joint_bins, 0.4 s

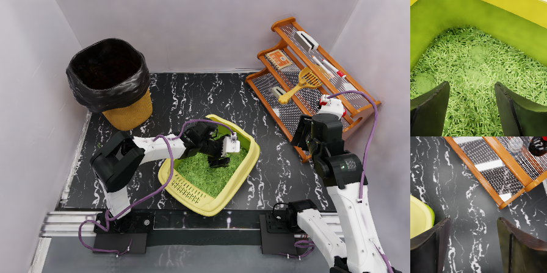R joints 11 41 59 -52 18 14, 221 -310 273, 83 -18 -53, -22 -98 0, 55. L joints -48 104 59 1 34 36, 234 -74 71, -2 -82 -57, -99 9 -10, 55. Camera -185 3 956, 50 1 -86, 1 -100 -1

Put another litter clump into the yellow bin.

128 128 128 128 128 128 164 124 145 126 150 127 125 165
